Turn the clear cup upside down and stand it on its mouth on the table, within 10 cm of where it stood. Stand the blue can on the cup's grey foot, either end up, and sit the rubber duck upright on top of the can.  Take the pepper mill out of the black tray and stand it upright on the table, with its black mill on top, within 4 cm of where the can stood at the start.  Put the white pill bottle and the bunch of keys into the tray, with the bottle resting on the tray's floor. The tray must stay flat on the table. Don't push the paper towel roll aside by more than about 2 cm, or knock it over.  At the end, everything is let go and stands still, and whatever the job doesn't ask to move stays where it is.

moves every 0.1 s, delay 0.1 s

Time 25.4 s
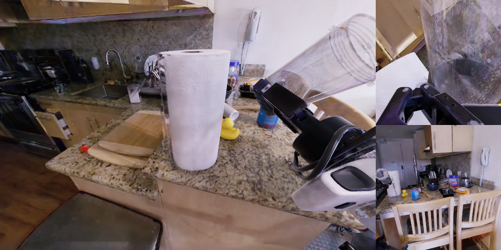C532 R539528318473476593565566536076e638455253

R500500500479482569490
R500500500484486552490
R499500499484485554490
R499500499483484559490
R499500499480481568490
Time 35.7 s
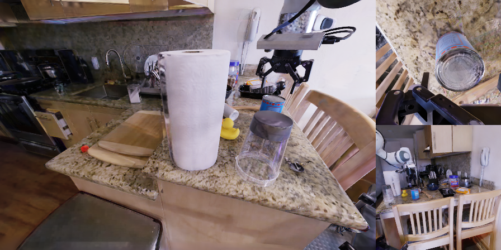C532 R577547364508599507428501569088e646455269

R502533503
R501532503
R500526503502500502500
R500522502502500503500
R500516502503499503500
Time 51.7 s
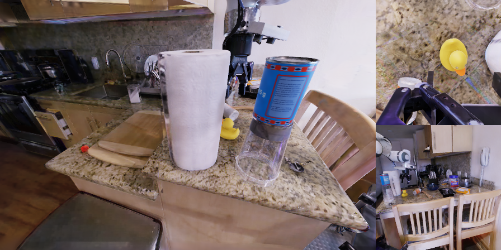C532 R536547352501598480420489442077e625466287

R494518499499493500500
R494516500499494500500
R495514500499495500500
R495514500499495500500
R495514500499495500500
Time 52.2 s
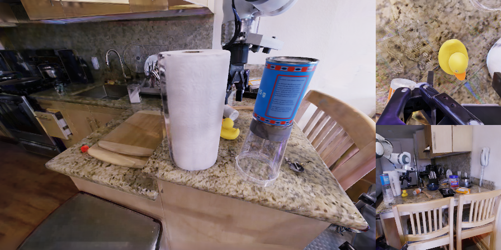C532 R535552352502598479423488437077e624468288

R495515499500495500500
R495515499500495500500
R496512499500495500500
R497509500500496500500
R497506501500497500500
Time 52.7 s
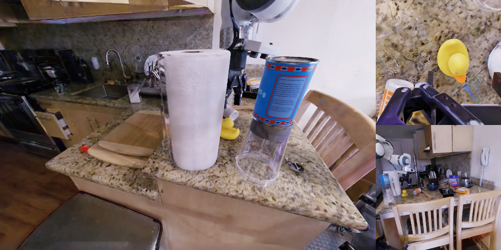C532 R534555351502598478425487435077e623468289

R497505501
R497505501
R497505501
R498504501
R498503501
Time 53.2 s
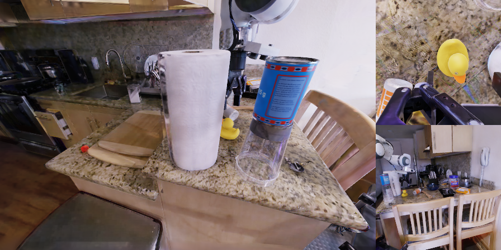C532 R534556351502598478426487434077e623468289

R499501502
R499500502
R500499503
R500499503
R500499502
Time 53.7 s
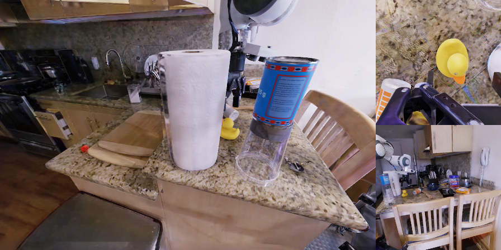C532 R533557351502598478426486434077e623469289

hold
hold
hold
hold
hold
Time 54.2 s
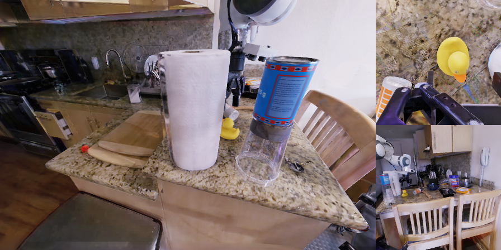C532 R533556351502598479427487433077e623469289

R501501499500497499500
R501502499500494499500
R500506498499490499500
R501509497499488499500
R502516495499489499500
R503521494499491499500
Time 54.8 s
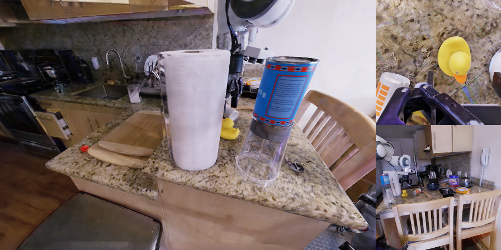C532 R533558351504598480433488427077e622470290

R503526493499494500500
R503530492500497500500
R504530492
R504529491
R505525492
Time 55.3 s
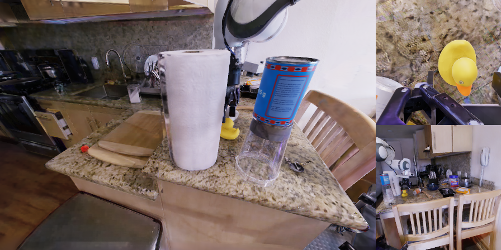C532 R533568350506597478437487424077e620471292

R505522492
R504519493
R504516494
R503513494
R503511495
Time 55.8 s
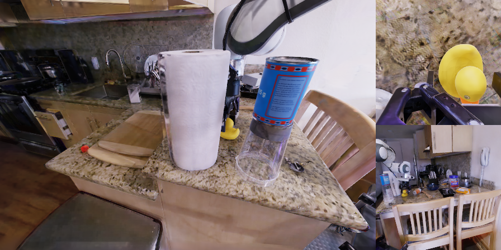C532 R534575348506597478437487424077e620472292

R503508496
R503505496
R503503497501499501460
R503503497501499501460
R503502497501499500460
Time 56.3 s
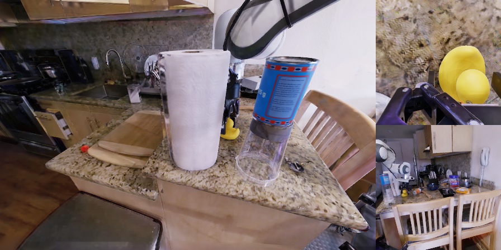C532 R534576348506597478437487424071e620472292

R503502497501500500460
R502502496500500500460
R503504496500500500460
R503504496500500500460
R503503496500500500460
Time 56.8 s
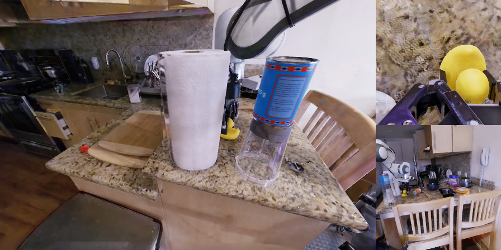C532 R534576348506598479438488423050e620472292

R503503496
R503503497
R503503497
R503503497
R504497497
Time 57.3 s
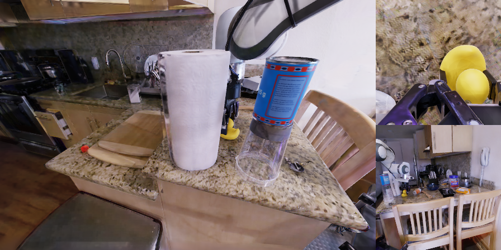C532 R534576348505598481438488423049e620471291

R504490497
R505474498
R506459499
R507447500
R506439501
R503450501
R501465501
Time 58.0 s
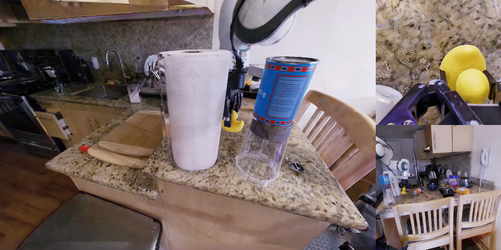C532 R536566347506598481438489423049e623468288

R500479501
R499487501497501500490
R498490502
R498492503
R498496503
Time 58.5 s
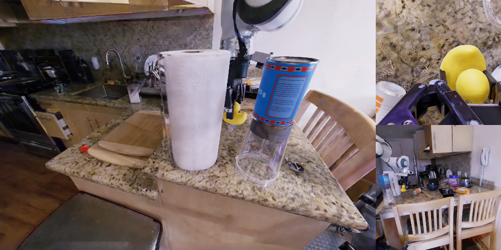C532 R536560347506598480437488423049e624467287

R498500502
R498503501
R498503500
R499502499
hold
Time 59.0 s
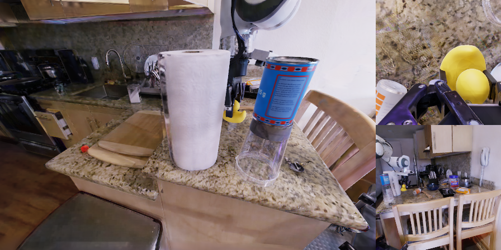C532 R536560348506598479437487423049e624468288

hold
hold
hold
hold
hold
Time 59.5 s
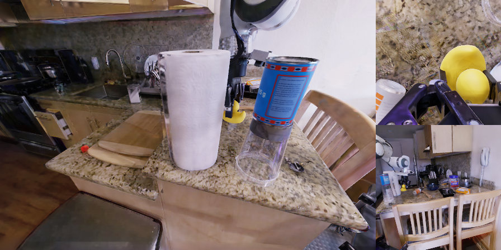C532 R536560348506598479437487423049e624468288

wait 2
R503491499
R506483497
R510471495
R514461492
R516455491
R517453490500501499490
R517454490
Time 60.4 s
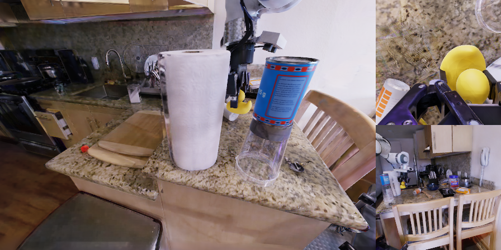C532 R539549346506598479437487423049e627465285

R517455490
R516457490499502500490
R515457490499503500490
R514457489499504499490
R513457489500505499490
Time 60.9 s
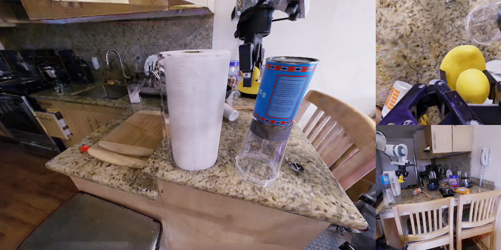C532 R544532343506598479437487424049e631461280

R511457488500507499490
R509458487500508499490
R508458485500510499490
R506459485499510498490
R504462483499511498490
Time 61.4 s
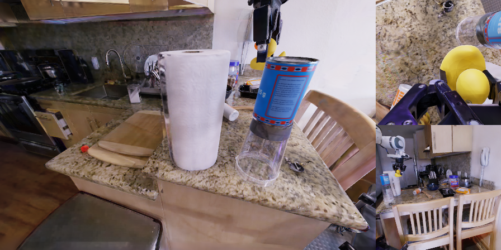C532 R547518339505598478433487427049e634459276

R501464481499511498490
R498469478500511498490
R495472475500511498490
R493477471500511498490
R492480469500511498490
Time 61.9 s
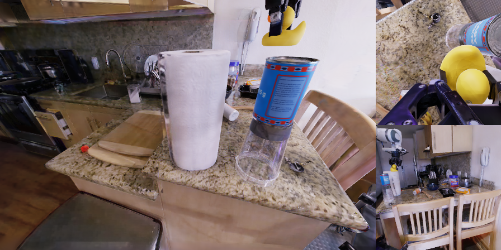C532 R548504331504597477424488436049e636458273

R490485467500511498490
R490488466500511498490
R489492465500510498490
R490496464499509498490
R492504467499507498490
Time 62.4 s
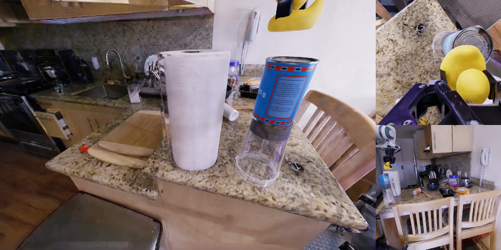C532 R544498319502597477418488444049e637457270

R494510471500506498490
R497511481500505499490
R498515487501505500490
R497516493501504501490
R497517495501504501490
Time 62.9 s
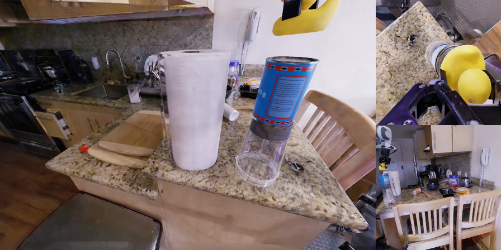C532 R542500310504597475416490446047e638456267

R496516495501504501460
R496512496502504501460
R497511497502504502460
R497511498502503502490
R498512499502503502490
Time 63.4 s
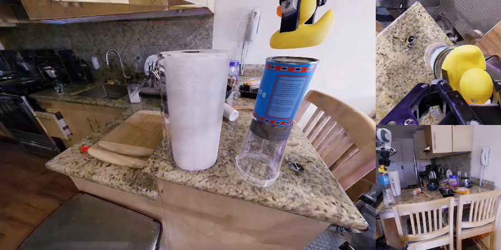C532 R541504309505597475416490447045e639456266

R498513500502503502490
R498511500502503502490
R498508500501503502490
R498505500501503502490
R497504500501503502490
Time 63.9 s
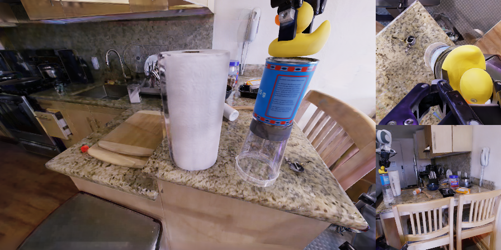C532 R541506308504597475416490447045e639456265

R498503500502503502490
R498503501502503502490
R499503500
R500502500
hold
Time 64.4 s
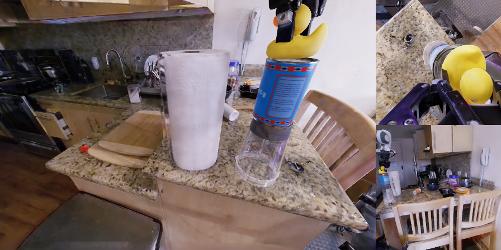C532 R541507308503597476415489449044e640455264

hold
hold
hold
hold
R501503501
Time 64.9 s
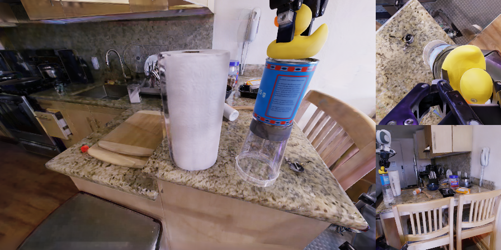C532 R541507308502597476414489450044e641455263

R503505502
R503505502
R503505502
R503505502
R503505502
R503505502500499499540
R503504502500499499540
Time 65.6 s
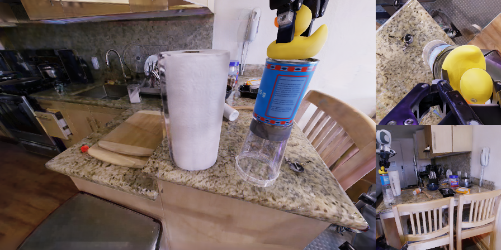C532 R541507308501597476414489450044e641455263

R503504502500499499540
R501503502500498499537
R499499501500498500528
R498496501501499500520
R497494502501499501511
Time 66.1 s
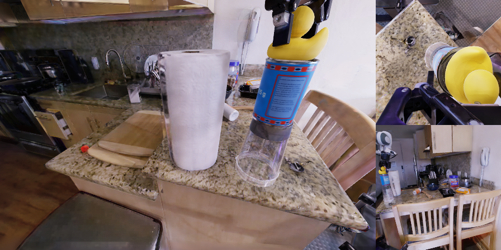C532 R542510308503597475414489450077e641455263

R497494502
R497494502
R497495502
R498497501
hold
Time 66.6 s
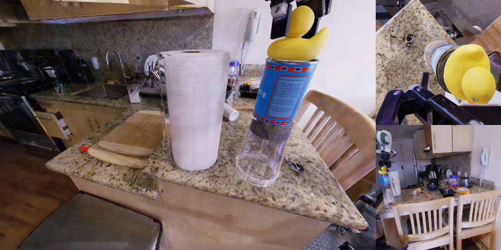C532 R542508309502597476415489449088e641455263

hold
hold
hold
hold
hold
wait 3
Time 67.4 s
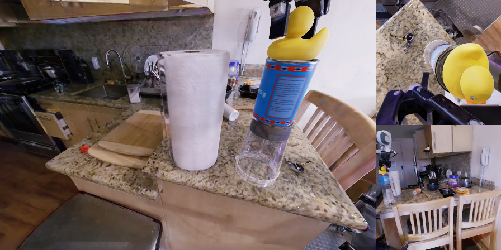C532 R541508309502597476415489449088e641455264

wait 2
R501488502
R501477505
R500461509
R499450512
R500450516
R500454520
